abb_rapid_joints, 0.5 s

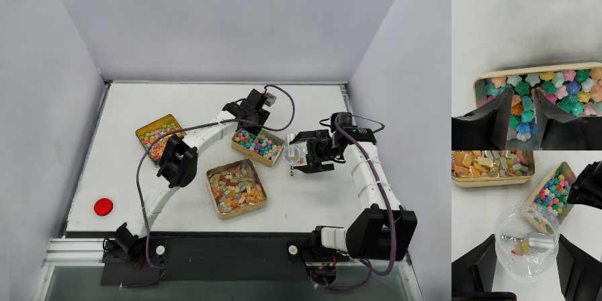R joints -4 74 64 -60 -19 78, 274 -233 173, 35 31 -88, 90 14 40, 73. L joints -43 146 137 -41 -3 -6, 456 -115 69, 50 -39 -77, -60 -80 2, 26. Camera -175 10 943, 52 -1 -86, 0 -100 1
T_ROB_R: MoveAbsJ [-3.9,73.8,63.8,-59.8,-19.0,78.0], vmax, fine, tool0;
T_ROB_R: g_MoveTo 72.6;
T_ROB_L: MoveAbsJ [-43.2,146.4,136.7,-40.7,-3.2,-6.1], vmax, fine, tool0;
T_ROB_L: g_MoveTo 26.5;

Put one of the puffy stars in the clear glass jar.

T_ROB_R: g_MoveTo 31.7;
T_ROB_L: MoveAbsJ [-43.2,151.8,139.4,-43.6,-3.3,-6.1], vmax, fine, tool0;
T_ROB_L: g_MoveTo 27.1;
